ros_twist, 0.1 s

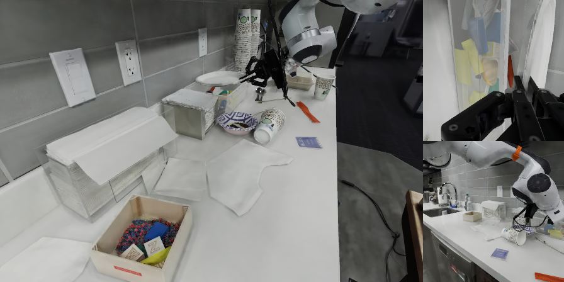R 760 -320 139, 84 9 -53, 52 5 85, 10. Camera 390 501 398, 45 -71 -54, -84 -54 1

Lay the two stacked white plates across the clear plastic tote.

twist: {linear: {x: 0.000, y: 0.003, z: -0.007}, angular: {x: 0.00, y: 0.00, z: 0.00}}
gripper: {position: 0.022}
